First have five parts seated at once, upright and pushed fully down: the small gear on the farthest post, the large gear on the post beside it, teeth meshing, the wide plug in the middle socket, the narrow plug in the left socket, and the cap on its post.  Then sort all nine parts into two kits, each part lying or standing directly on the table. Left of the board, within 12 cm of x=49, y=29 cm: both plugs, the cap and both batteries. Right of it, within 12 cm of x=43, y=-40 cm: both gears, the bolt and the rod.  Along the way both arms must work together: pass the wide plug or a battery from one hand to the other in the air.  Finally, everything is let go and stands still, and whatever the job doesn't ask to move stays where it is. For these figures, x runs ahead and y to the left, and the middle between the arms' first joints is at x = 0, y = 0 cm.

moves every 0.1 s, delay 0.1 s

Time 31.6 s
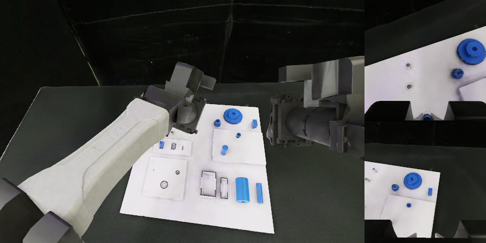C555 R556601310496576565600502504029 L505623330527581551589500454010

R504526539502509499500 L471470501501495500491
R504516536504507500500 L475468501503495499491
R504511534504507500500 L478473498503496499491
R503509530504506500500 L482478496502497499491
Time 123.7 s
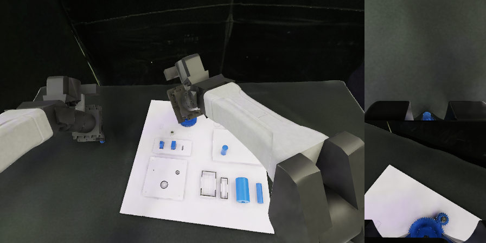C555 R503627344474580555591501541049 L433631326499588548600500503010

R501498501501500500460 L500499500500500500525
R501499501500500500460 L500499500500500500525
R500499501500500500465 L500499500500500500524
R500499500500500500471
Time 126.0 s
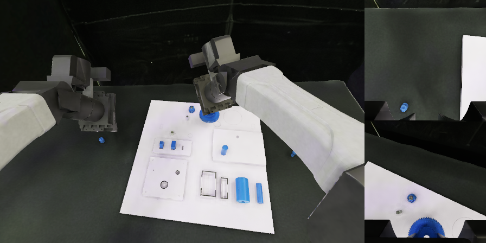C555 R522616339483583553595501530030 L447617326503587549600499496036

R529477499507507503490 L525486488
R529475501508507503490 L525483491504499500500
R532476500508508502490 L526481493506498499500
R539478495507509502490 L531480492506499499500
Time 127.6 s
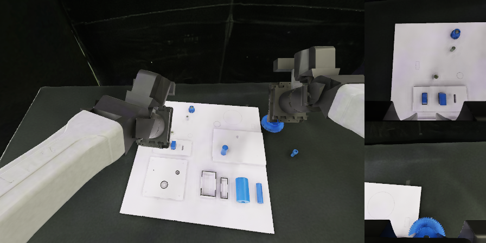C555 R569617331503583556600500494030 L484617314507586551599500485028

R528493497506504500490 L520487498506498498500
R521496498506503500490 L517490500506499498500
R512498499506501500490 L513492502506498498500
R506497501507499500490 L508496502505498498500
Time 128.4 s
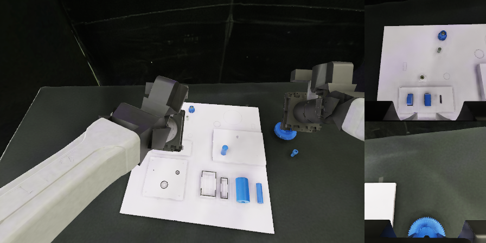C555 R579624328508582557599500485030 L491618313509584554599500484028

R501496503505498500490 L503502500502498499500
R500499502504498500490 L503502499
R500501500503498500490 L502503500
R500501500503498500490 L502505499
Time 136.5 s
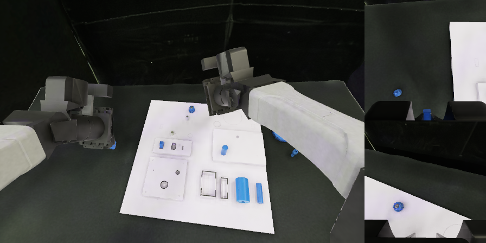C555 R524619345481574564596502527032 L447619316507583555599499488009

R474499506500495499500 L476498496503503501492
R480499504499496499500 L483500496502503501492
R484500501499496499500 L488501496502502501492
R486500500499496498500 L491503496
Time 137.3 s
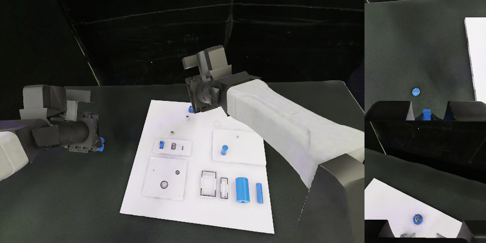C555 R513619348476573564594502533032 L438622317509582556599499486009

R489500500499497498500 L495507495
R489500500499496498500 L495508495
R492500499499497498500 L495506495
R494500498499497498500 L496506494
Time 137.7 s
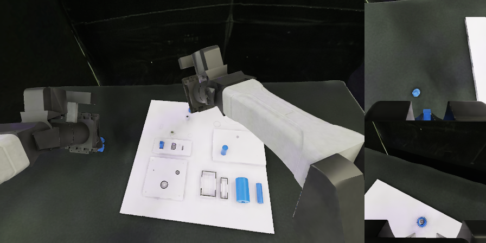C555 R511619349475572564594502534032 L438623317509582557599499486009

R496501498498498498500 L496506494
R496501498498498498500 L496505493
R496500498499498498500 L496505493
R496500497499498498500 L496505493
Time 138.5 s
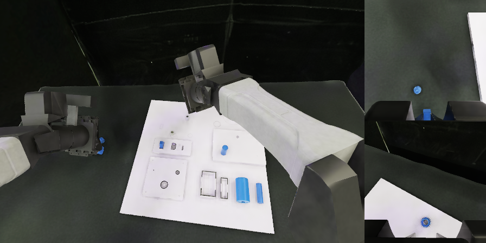C555 R509619348475573563593501536032 L437625316509582556599499486009

R502501501 L499498499
R502500501 L499498500
L499498500
R501499502 L499498500
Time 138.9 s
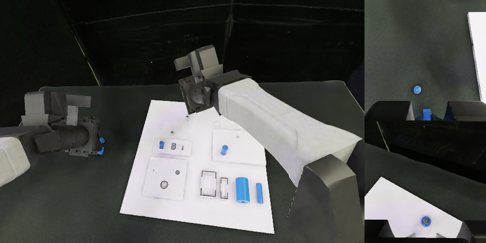C555 R509620348475574563593501537032 L437625315509582556599499486009

L499498500
L499498500
L499498500
L499498500
R499504506 L500501500
R497507511 L500504500
R496509512 L501505500
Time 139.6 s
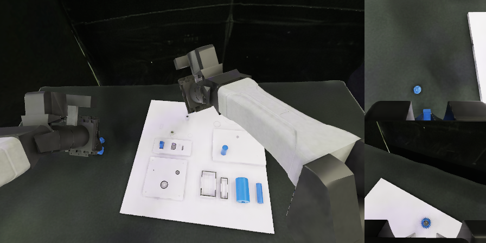C555 R509620349475573563593501537032 L437625315509582556599499486009

R497510508 L501507500
R498509505 L501507501
R499507504 L501506502
R499506504 L501506503
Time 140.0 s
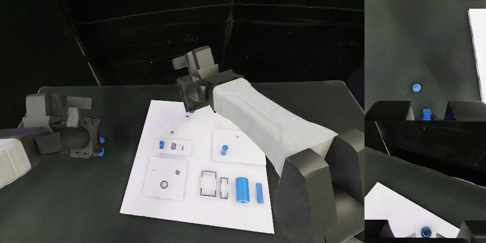C555 R507623352475573563593501537032 L437626315509583555599499486009

R499507503 L501507504
R500508502 L501506504
R500509501 L501506504
R500507501 L501506503
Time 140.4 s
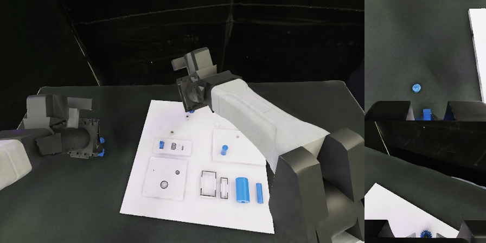C555 R507625353475574563593501537032 L437627315509583556599499486009

R500504501 L501506503
R500502501 L501506502
L501506502
L501506502
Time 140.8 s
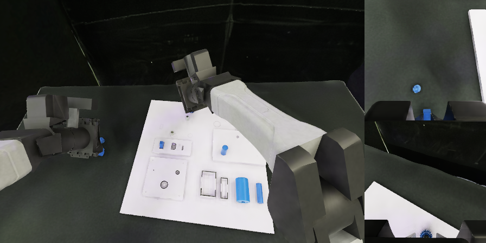C555 R507626353475574562593501537032 L437627315509582556599499486009

L501505501
L501505501
L501505500
L501506499
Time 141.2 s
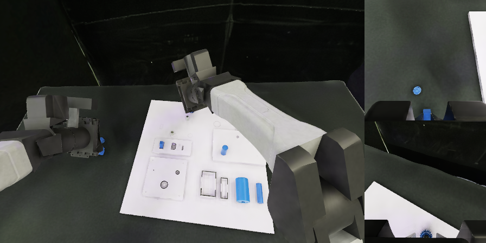C555 R507626353475574562593501537032 L437626316509581558599500486009

L500506498
L500505498
L500503499
hold
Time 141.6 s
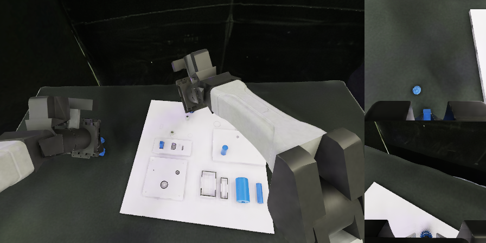C555 R507626354475574563593501537032 L437628315509582557599499486009

hold
R501502499
R501502499
R501502498
R500502498499500500467 L500499500500500500522
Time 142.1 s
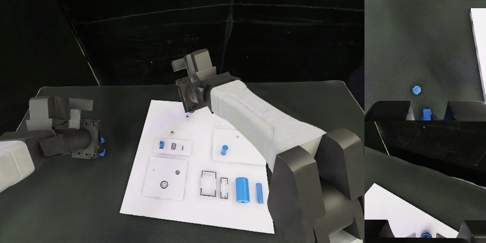C555 R507625354475573563593501537032 L437628315509582557599499486009

R501502499499500500467 L500499500500500500522
R500500499499500501482 L500499500500500500520
R500500499499500500488
R500500499500500500488
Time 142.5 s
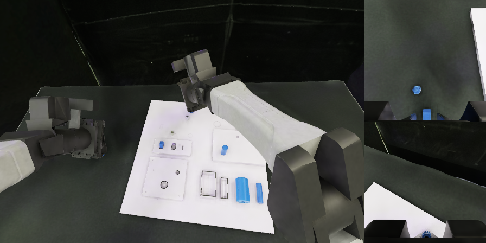C555 R507626354475573563593501537012 L437628315509582557599499486031

R500500499500500500488
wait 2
R500493499 L500494500
R501486499 L500488500
R501479499 L500482500
R501472499 L500476500
R501461499 L500470500
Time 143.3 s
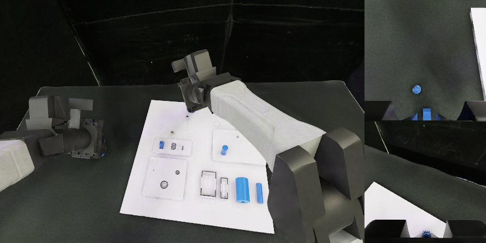C555 R507625354475574563593501537012 L437627315509582556599499486029

R502454499 L501467499
R512453495500502500490 L504465498
R522456491500504500490 L507462497
R537467486498507500490 L512465497500500500500
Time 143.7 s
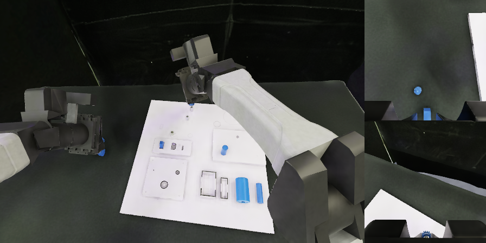C555 R507617354475573563593501536012 L437624316508583555599499486029

R547469484500509500490 L518468497
R549469485502510501490 L521473497499500500500
R547471488504510502490 L524479496498499499500
R542471495507510502490 L525482496497498499500
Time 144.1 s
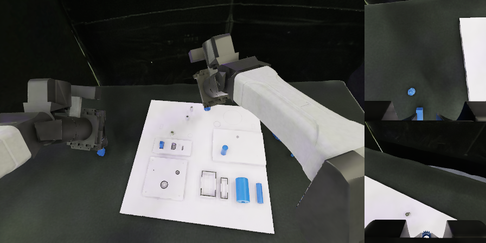C555 R521617347481578559596501529012 L441619316508584554599500484029

R541471497508510502490 L527486497497498499500
R530470501509508502490 L521490496497498499500
R532469501509509502490 L522494496495498500500
R535469501510509502490 L523498496494497500500
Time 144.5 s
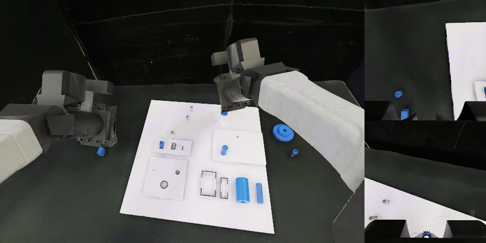C555 R534617343486579560598501521012 L449616317509584553599500484029

R541471497509510501490 L528499497493497500500
R535471500509509501490 L524500495494498499500
R535471501509509501490 L523500494494498500500
R536473500509509501490 L523500494493497500500
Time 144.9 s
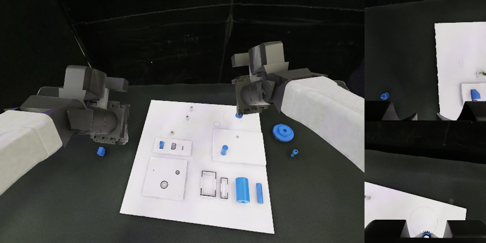C555 R545617340491579561599502512012 L457616317509586550599500484029

R541474496508510500490 L527500496493497500500
R533474499508509500490 L523499496494498500500
R535473500508509500490 L521500494494498500500
R537474499508509500490 L519500494494497500500
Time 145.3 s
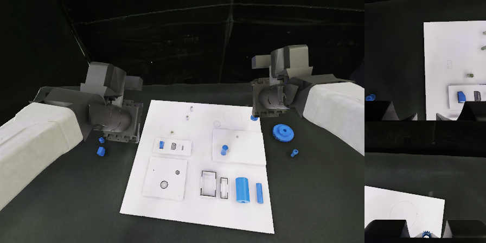C555 R557617338497578562600501503012 L465616317508588547599500484029

R542476495508510500490 L522500495494497500500
R534476497508508500490 L519499495494498500500
R535475497508508499490 L518499494494498500500
R536475498508508499490 L515499494495498500500
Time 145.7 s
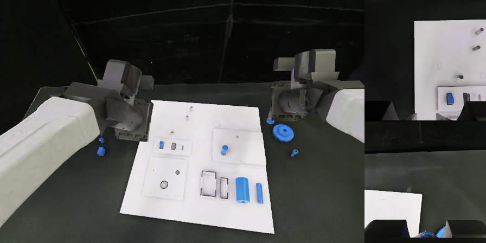C555 R569617334503578562600501494012 L471617317508589544599499484029

R540476495507509499490 L515499494495498500500
R533476497507507499490 L513500493495498500500
R535478497507507499490 L513499494495499500500
R536480496507507499490 L513499494495498500500
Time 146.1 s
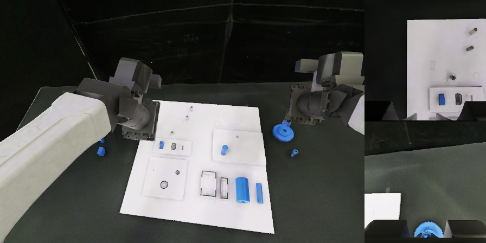C555 R580617331509578562599501485012 L475617317507590542599499485029

R538481495507507498490 L513499495496498500500
R535487496507506498490 L514499495496499500500
R528490498507504498490 L512499494496499501500
R519491501507502498490 L510499495496499501500
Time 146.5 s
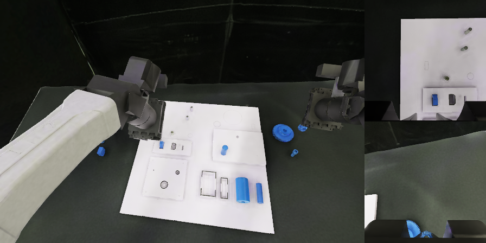C555 R592620328514578561597501475012 L479617317507591540599499485029

R512492505507500498490 L508500494496498501500
R507492507508499498490 L508500494496498500500
R505493507507499498490 L507500494496499500500
R504493506506499498490 L506499495497499500500
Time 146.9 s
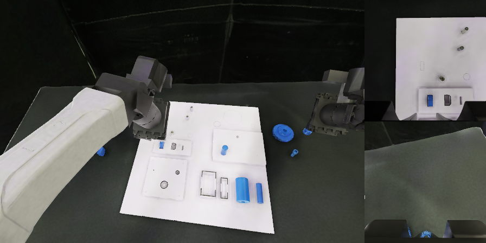C555 R595623327517577561596501473012 L481618317506592539599499485029

R504492507505499498490 L505500495
R504493507505499498490 L505501495
R503496506504499499490 L505502496
R503499505504499499490 L504503496
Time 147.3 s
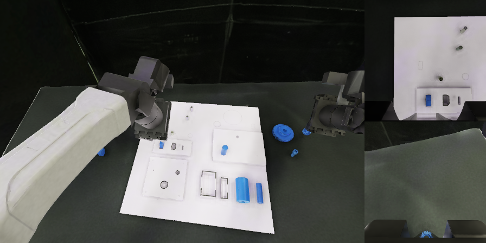C555 R596623327517576563596501473012 L482618317506592538599499486029

R503501504503499499490 L504504496
R503500504503499499490 L503503496
R503498504 L503503496
R503497504 L503503496
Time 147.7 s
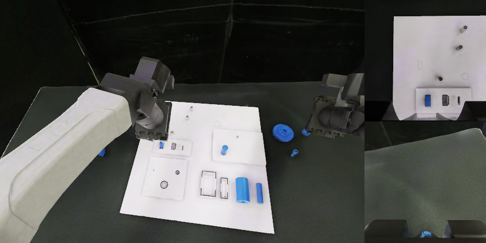C555 R596624327517575564596501473012 L482618317506592538599499486029

R502497504 L503503496
R502498503 L503503496
R502498503 L503503496
R501499502 L503503496
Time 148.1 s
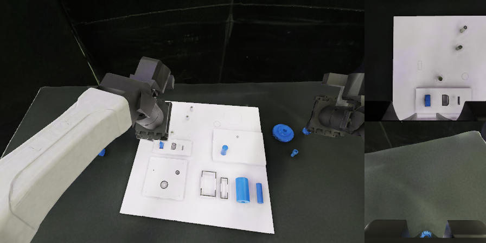C555 R596624328518574565596501473012 L482618317506592538599499486029

L502503497
L500502498
L499501498
L499499498
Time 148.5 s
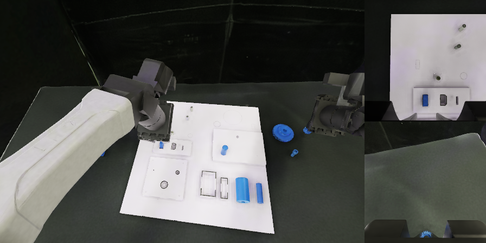C555 R597623328518573565596500473012 L483619316506593537599499486029

L499498499
L499498500
L499498500
L500498501
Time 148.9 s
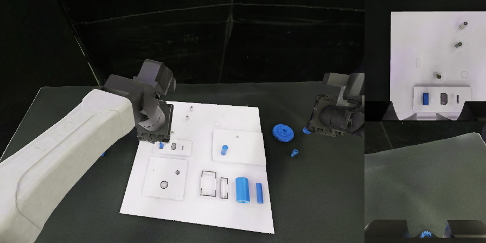C555 R597624328517574565596501474012 L483619316506593536599499486029

L500498502
L500498501
L500498501
R499503500 L500504505
R499505500 L501509508
R499507500 L501512510
R499508500 L501513511
R499507499 L501510512
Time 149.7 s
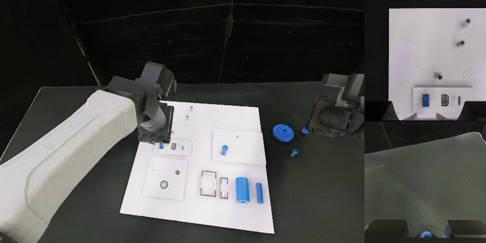C555 R597625329517574565596501474012 L483622316505594534599500486029

R499505500 L502506513503499499500
R499505500 L503504513504500499500
R499505500 L503504514505500498500
R499505500 L503506513505500498500
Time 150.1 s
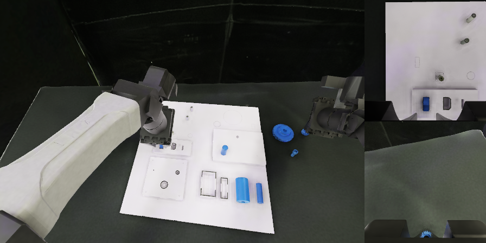C555 R597626329517574565596501474012 L483625316504594533599500486029

R499504500 L503508513505500498500
R499502500 L502508511504500499500
L501508509
L501508507
